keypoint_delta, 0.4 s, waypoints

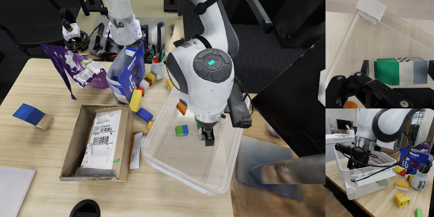R 162 534 186, 21 98 -2, 2 -2 -100, 88. Camera 554, 1 89 46, 100 -1 0

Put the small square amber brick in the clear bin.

R490434505502500499495500499
